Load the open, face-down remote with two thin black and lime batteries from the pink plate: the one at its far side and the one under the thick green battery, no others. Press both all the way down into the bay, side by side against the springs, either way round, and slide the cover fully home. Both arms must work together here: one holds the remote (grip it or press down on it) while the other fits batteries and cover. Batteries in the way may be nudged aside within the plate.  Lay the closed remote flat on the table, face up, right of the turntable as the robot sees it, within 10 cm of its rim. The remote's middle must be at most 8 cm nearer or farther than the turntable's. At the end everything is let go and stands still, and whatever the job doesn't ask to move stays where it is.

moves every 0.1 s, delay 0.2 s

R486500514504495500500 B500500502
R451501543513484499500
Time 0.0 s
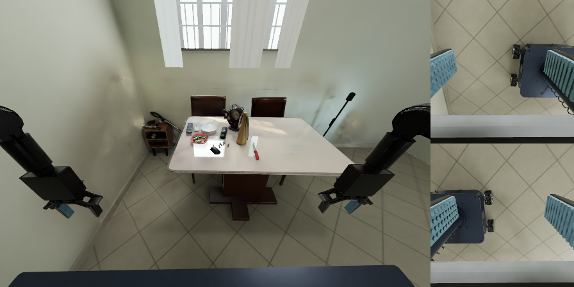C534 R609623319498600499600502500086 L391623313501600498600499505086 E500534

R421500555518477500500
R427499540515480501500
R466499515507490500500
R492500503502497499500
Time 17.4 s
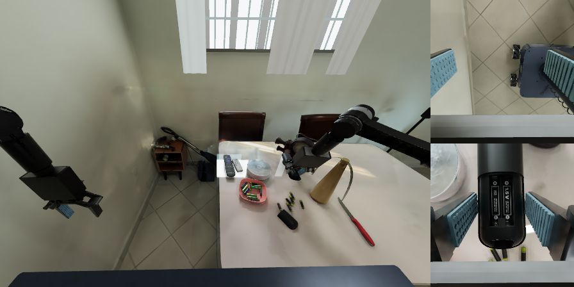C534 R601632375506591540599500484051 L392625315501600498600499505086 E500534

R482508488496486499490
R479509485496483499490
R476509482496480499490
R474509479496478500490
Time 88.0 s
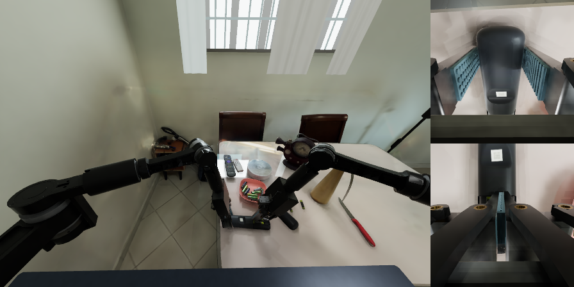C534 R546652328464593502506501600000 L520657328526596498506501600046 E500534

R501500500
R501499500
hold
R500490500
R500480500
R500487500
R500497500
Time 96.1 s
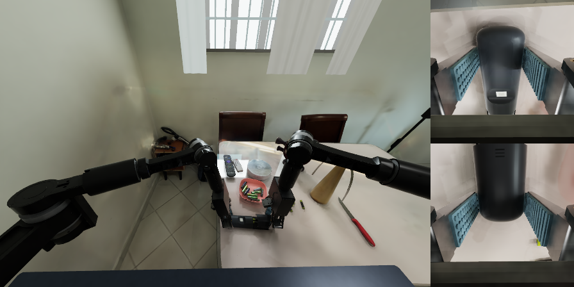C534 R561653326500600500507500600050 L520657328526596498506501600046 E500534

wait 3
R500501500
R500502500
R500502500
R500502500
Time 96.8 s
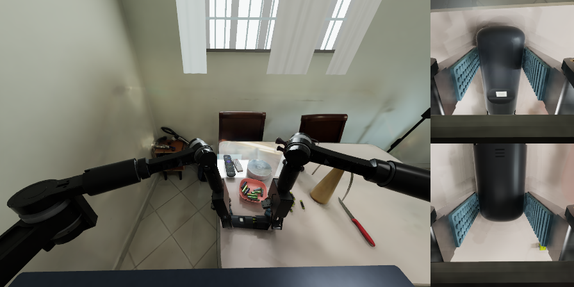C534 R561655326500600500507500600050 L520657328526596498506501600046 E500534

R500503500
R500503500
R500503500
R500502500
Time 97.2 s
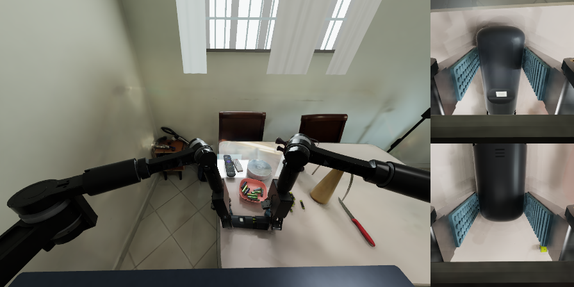C534 R561656326500600500507500600050 L520657328526596498506501600046 E500534

R500502500
R500503501
R500503500
R500500500
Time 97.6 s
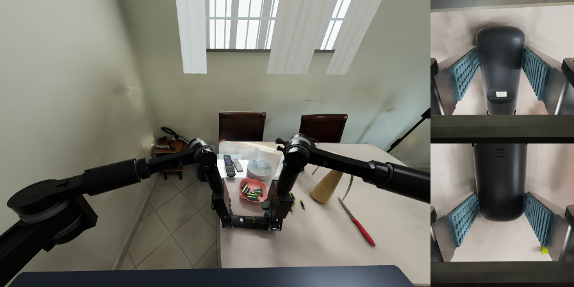C534 R560656326500600500507500600050 L520657328526596498506501600046 E500534

R500500500
R500500499
R500499500
hold
R498500500
R496500500
R496500500
R496500500
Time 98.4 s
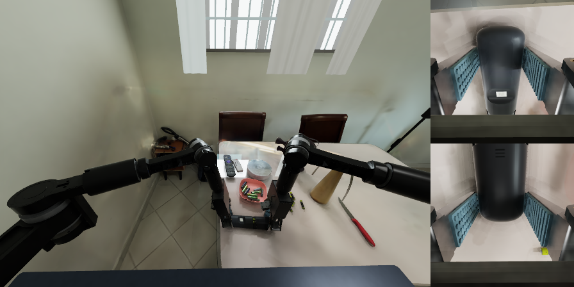C534 R560657326500600500507500600050 L520657328526596498506501600046 E500534

R496499500
R497500501
R498500501
R497500500
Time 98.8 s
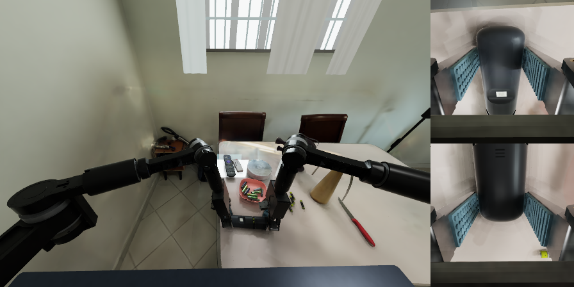C534 R559656326500600500507500600050 L520657328526596498506501600046 E500534

R497500500
R498500500
R497500500
R497500501
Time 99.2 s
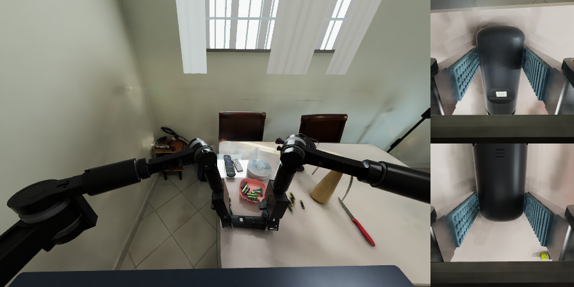C534 R558656326501600500507500600050 L520657328526596498506501600046 E500534

R498500501
R498500500
R498500500
R498500500
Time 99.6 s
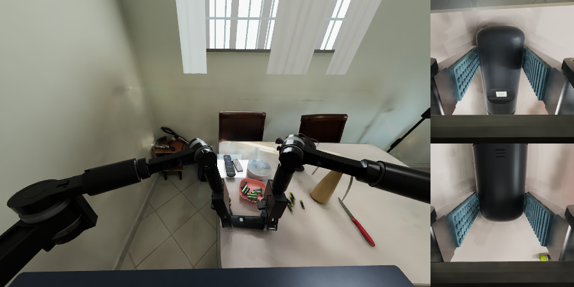C534 R557656326500600500507500600050 L520657328526596498506501600046 E500534

R497500500
R497500500
R497500501
hold
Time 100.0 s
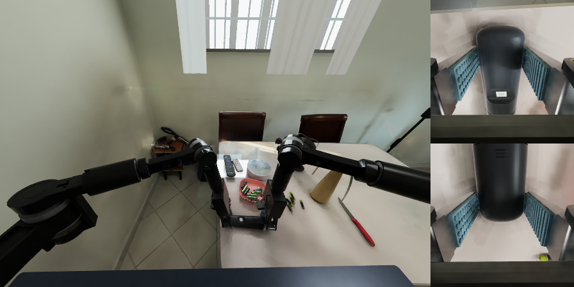C534 R556657326501600500507500600050 L520657328526597498506501600046 E500534

hold
hold
hold
R499500500500500500526
R499500500500500500526
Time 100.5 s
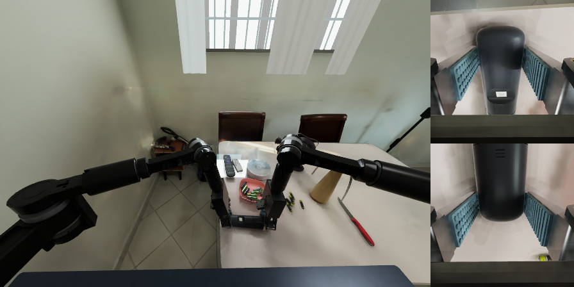C534 R556657327501600500507500600050 L519657328526597498506501600046 E500534

R500500500500500500521
R500500500500500500506
hold
hold
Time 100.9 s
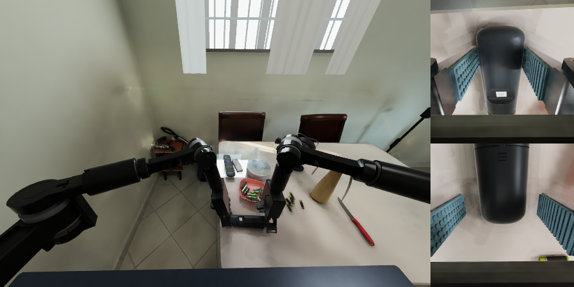C534 R555657327501600500507500600075 L519657328526597498505501600046 E500534

hold
R501477500
R500455500
R500448501
R500447501
R500447501
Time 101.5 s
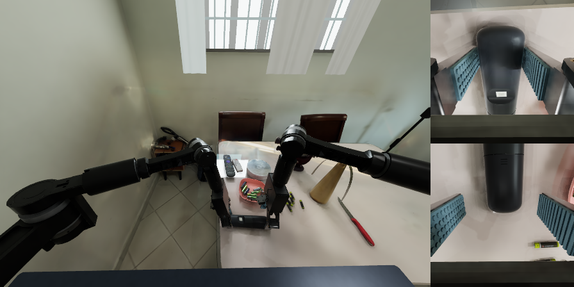C534 R555645326500600499508501600075 L519657328526597498505501600046 E500534

R500447500
R500470501
R500492501
hold
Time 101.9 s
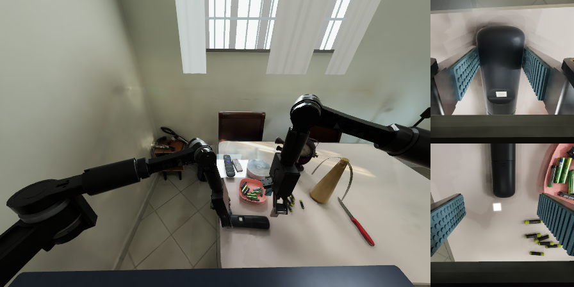C534 R555624326500600499508501600075 L519657328526597498505501600046 E500534

hold
L500482500
L500464500
L500476501
L500495501
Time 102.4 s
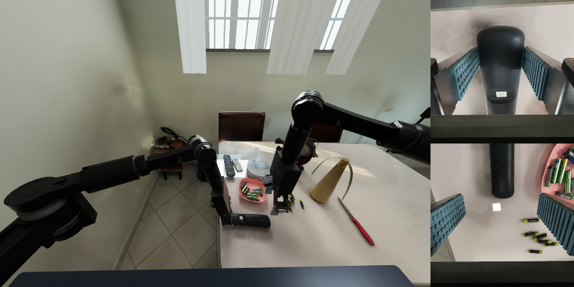C534 R555623326500600500508500600075 L520652328526596498506501600046 E500534

hold
hold
L499499499498499499490
L498498496494494497490
L495497493489487494490
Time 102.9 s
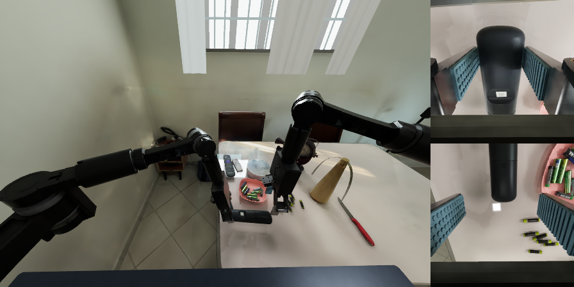C534 R555623326500600500508500600075 L520648329527596498505501600046 E500534

L493494490483482491490
L491489490478477489490
L490482491474472489490
L488475494470468488490
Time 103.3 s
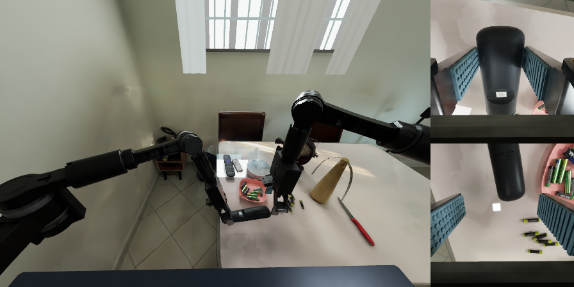C534 R555623326500600500508500600075 L518645325539591486485521596046 E500534

L486469500467466487490
L482463507465465486490
L478458514463464486490
L472456521461465487490
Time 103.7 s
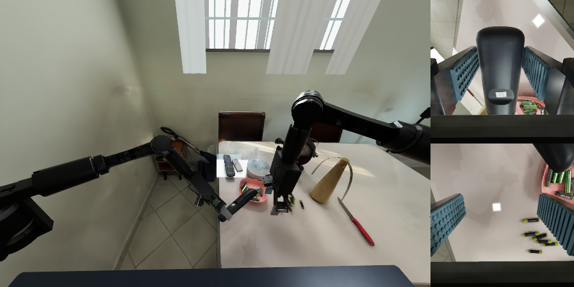C534 R555623326500600500507500600075 L513633323566570473454566558046 E500534

L467457527461466487490
L463459532463468487490
L459463534465471487490
L459469534468474487490
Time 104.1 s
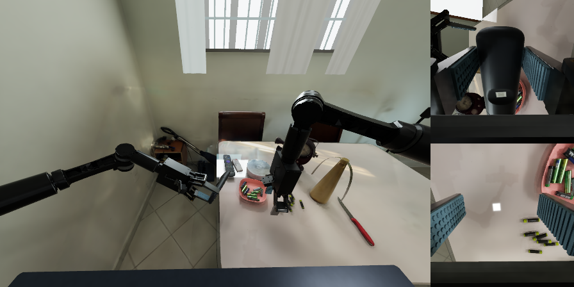C534 R555623326500600500507500600075 L501614332590539483459590485046 E500534

L461474531472478489490
L465481526478483491490
L473487519485487493490
L484493511491492496490
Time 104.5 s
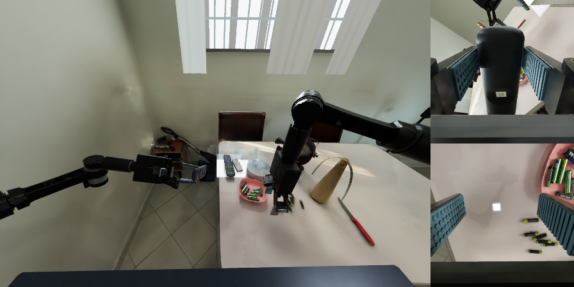C535 R555623326500600500507500600075 L484601345598518505489576435046 E500534

L494498504497498498490
hold
hold
hold
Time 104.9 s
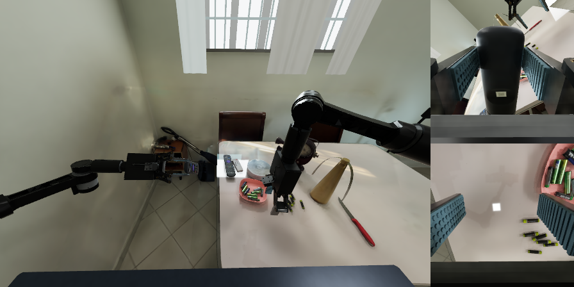C534 R555623326500600500507500600075 L478599349598513512500568427046 E500534

hold
R498501500500501501500
R492503499499503503500
R486505498499506505500
R479506497498510508500
R473507497497513510500
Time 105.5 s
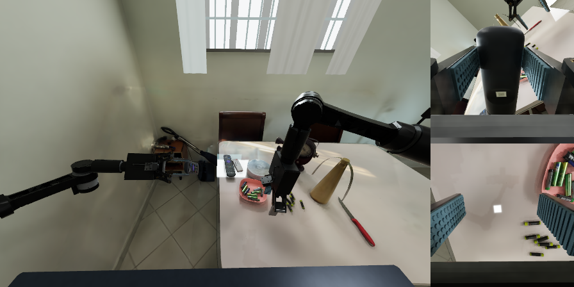C534 R553623326497600499511501599075 L478599349598513512500568427046 E500534

R467508496496515512500
R463506496494517514500
R459504496492520516500
R456501497491523517500
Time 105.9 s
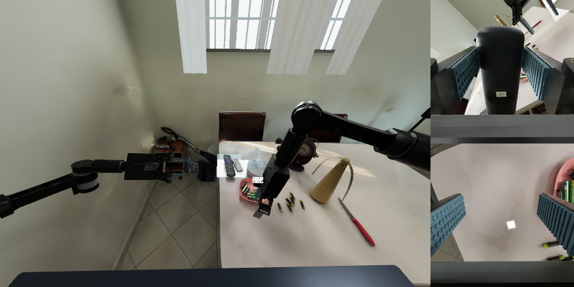C534 R540626325480598496531510595075 L478599349598513512500568427046 E500534

R456498498489525517500
R456494500486526517500
R457491504484528518500
R459487507482529518500
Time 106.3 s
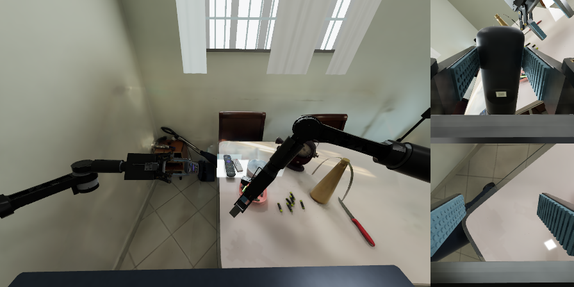C534 R521626324454589493557535574075 L478599349598513512500568427046 E500534

R462484510481529518500
R467482515480529518500
R472481519478528518500
R478482522477527518500
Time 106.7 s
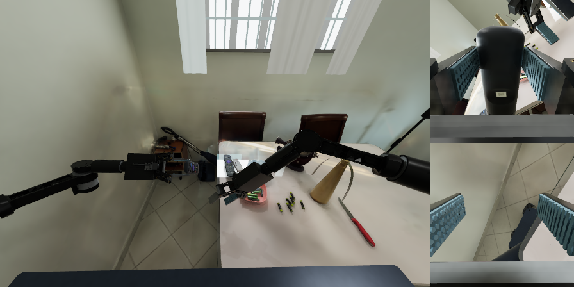C534 R503620327430571497568568530075 L478599349598513512500568427046 E500534

R484482525477527517500
R489483527478526516500
R494486528479523515500
R499489528480521514500
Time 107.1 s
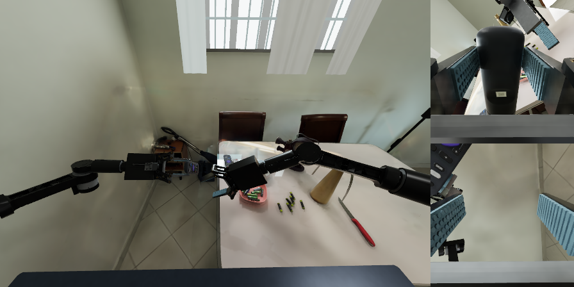C534 R494612337415552508548584476075 L478599349598513512500568427046 E500534

R502491526482519513500
R505494524484517511500
R506496521486514510500
R506497517489511508500
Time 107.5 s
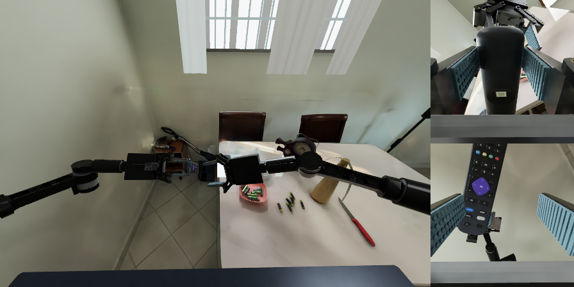C534 R493607349410538523518578441075 L478599349598513512500568427046 E500534

R505498512492508506500
R503499507496505503500
R501500502
hold
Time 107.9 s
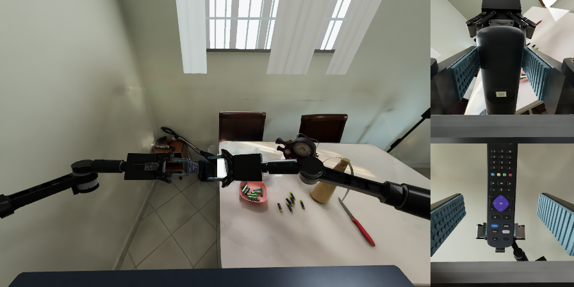C534 R495605355411533531500569428075 L478599349598513512500568427046 E500534

hold
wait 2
R495502502
R484508507
R470513510
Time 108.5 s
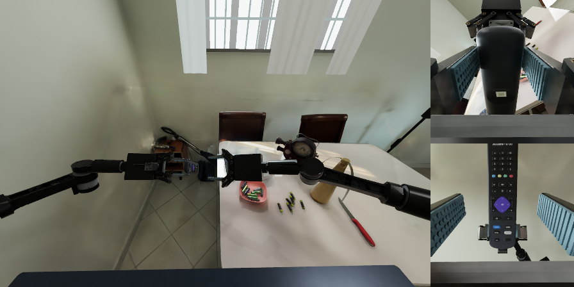C534 R495605355411533532499569427075 L478599349598513512500568427046 E500534

R461514510499499500500
R462511506
R474506502
R488502499
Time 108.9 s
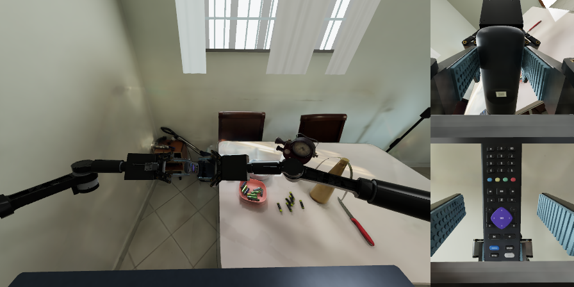C534 R483610360411533531499568427075 L478599349598513512500568427046 E500534

R497500499
hold
hold
hold
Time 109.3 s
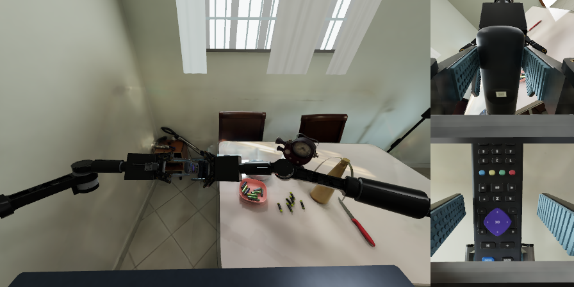C534 R478611359411533531500568427075 L478599349598513512500568427046 E500534

R500500500500500500465
R500500500500500500465
R500500500500500500474
R500500500500500500491
R500500500500500500491
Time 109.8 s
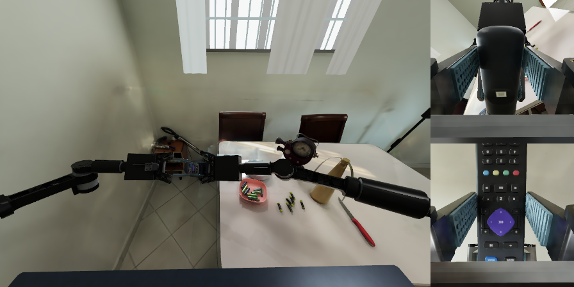C534 R478611360411533531499568427049 L478599349598513512500568426046 E500534

R500500500500500500491
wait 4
L500500500500500500521
L500500500500500500521
L500500500499499500518
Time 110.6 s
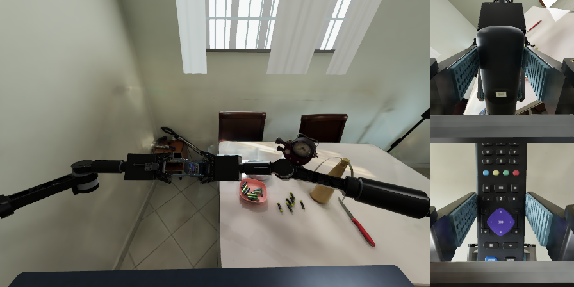C534 R478611360411533531499568427049 L478599349598513512500568427047 E500534

L500500500499499500505
hold
hold
hold
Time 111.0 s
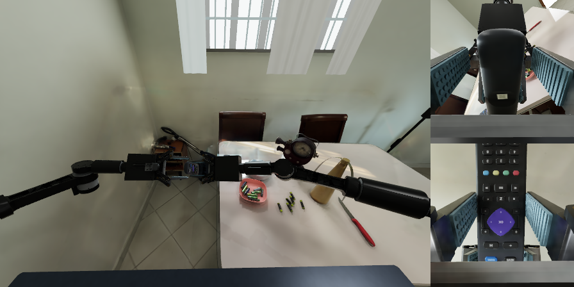C534 R478611360411533531500568427049 L479599349598513512500568427065 E500534

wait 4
L482498499
L449493496
L443492495
L471496498
L494499499
hold
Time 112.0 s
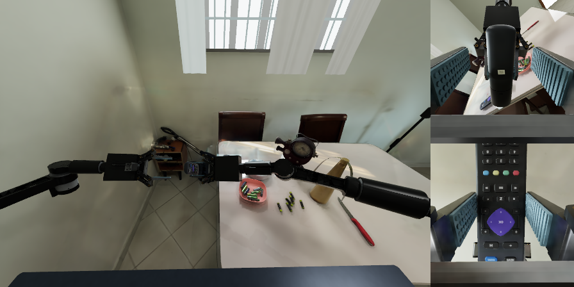C534 R477611360411533531500568427049 L462597347598513513501567426065 E500534

hold
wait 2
R501501501501500499490
R506505504505498496490
R513510509509496492490
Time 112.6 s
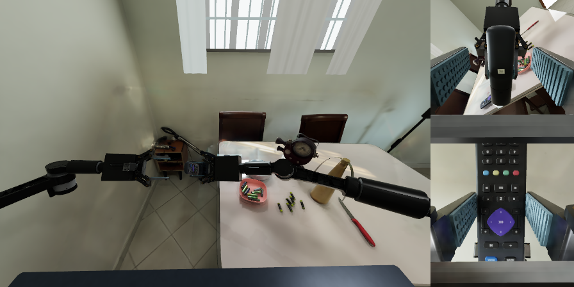C534 R478612360411533531500568427049 L461597347598513513501567426065 E500534

R521514514513495488490
R529517518517493484490
R537521522518492481490
R545523526520491478490
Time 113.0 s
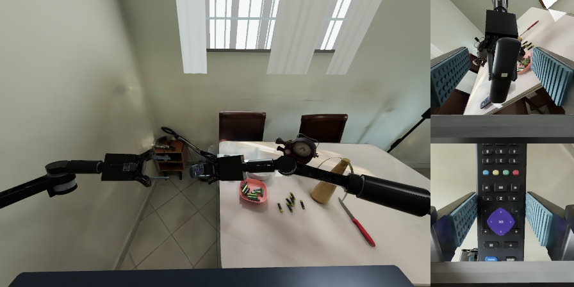C534 R484617364414541531515578440049 L461597347598513513501567426065 E500534

R554524530521489476490
R563523532520489474490
R571521533518489472490
R578519532517488471490
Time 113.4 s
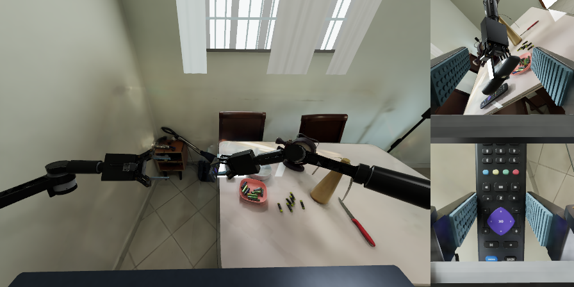C534 R505627376426558534550582471049 L461597347598513513501567426065 E500534

R585516530515488471490
R588512527512489472490
R589507523509490473490
R588503518506491474490
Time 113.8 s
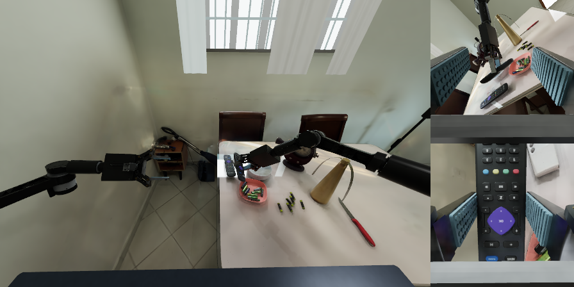C534 R540636390448576539583555503049 L461597347598513513501567426065 E500534

R583500513504492476490
R576498508503493479490
R565496504501494483490
R553495502499495486490
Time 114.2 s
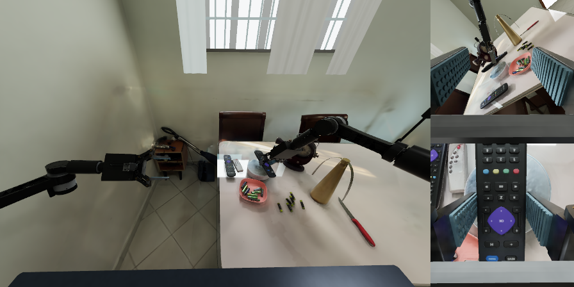C534 R576637397473587541596520521049 L461597347598513513501567426065 E500534

R538496500499497490490
R522497500500499495490
R508499500
hold
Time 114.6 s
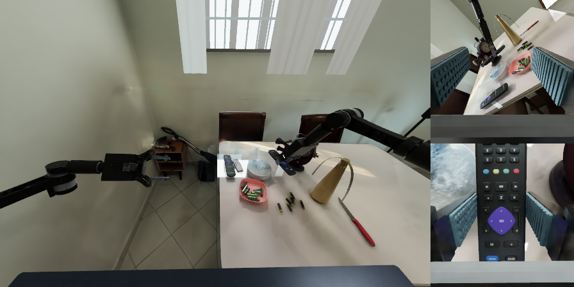C534 R597636398487591540596502527049 L461597347598513513501567426065 E500534

hold
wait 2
R506519503
R517556507
R520565504
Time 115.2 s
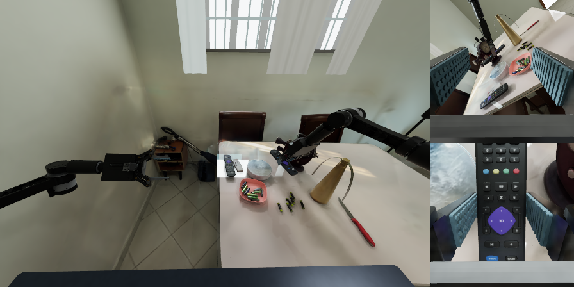C534 R598637399488591541596501527049 L461597347598513513501567426065 E500534

R511534499
R502508498
hold
hold
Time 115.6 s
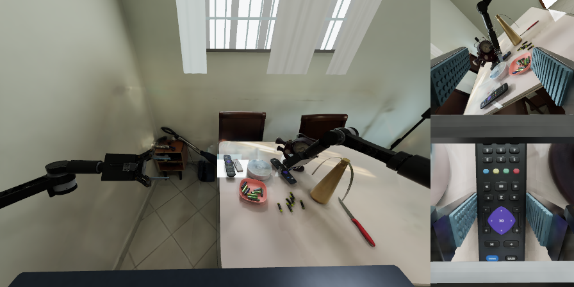C534 R604655400488591540596501527049 L461597347598513513501567426065 E500534

hold
R500501500
R500502500
R500502500
R499502500
R500502500
R500503500
R499503500
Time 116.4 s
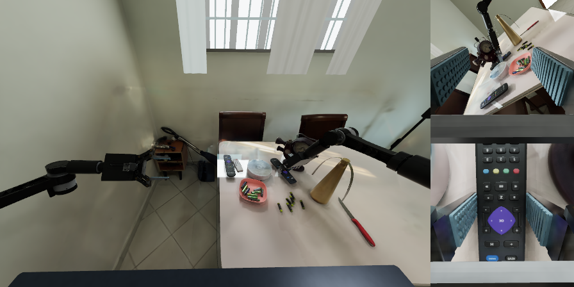C534 R604655400488591540596501527049 L461597347598513513501567426065 E500534

R499503500
R500502500
R500502500
R500500500
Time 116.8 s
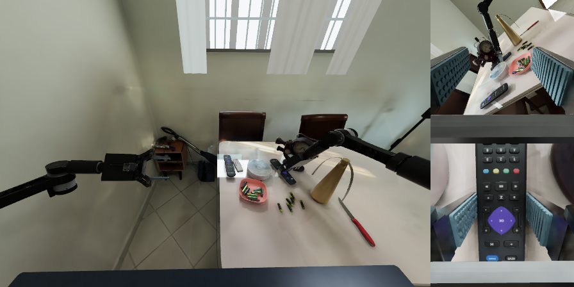C534 R604656400488591540596501527049 L461597347598513513501567426065 E500534

hold
hold
hold
R500501500500500500517
R500501500500500500517
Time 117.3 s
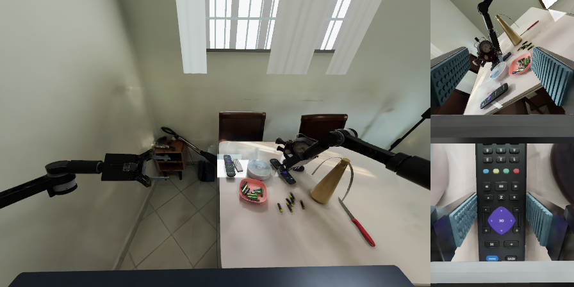C534 R604656401488590541596501527049 L461597347598513513501567426065 E500534

R500500500500500500515
R500500500500500500505
hold
hold
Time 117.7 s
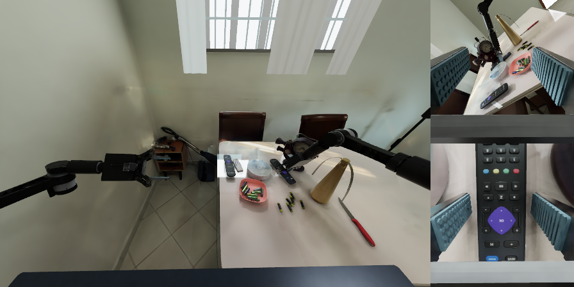C534 R604656401488591541596501527064 L461597347598513513501567426065 E500534

hold
R503480490
R507459480
R509452479
R508452480
R504472489
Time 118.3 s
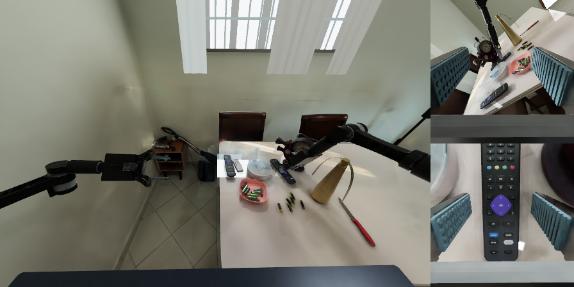C534 R606646395488591540596500527064 L461597347598513513501567426065 E500534

R501492498
hold
hold
hold
